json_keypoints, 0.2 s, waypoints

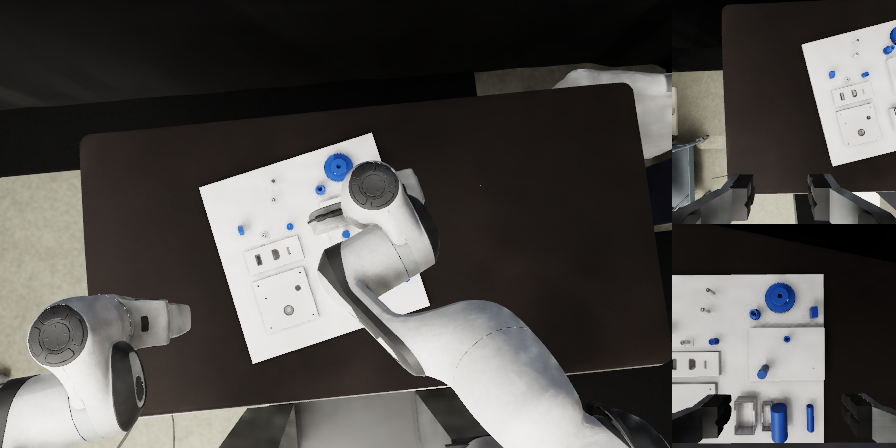R 532 -43 179, -1 0 -100, 21 -98 0, 78. L 381 350 291, 1 2 -100, -3 -100 -2, 37. Camera 402 23 1285, 10 -1 -99, -10 -99 0
{"right": {"points": [532.5, -42.4, 299.3, 521.3, 5.1, 179.2, 541.9, -90.6, 179.4]}, "left": {"points": [379.3, 348.1, 411.4, 379.7, 321.9, 290.9, 381.4, 378.3, 291.9]}}

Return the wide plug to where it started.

{"right": {"points": [531.5, -42.7, 299.6, 520.7, 5.2, 179.6, 541.6, -90.4, 179.5]}, "left": {"points": [379.7, 348.5, 411.4, 380.0, 322.3, 291.1, 381.2, 377.9, 291.8]}}
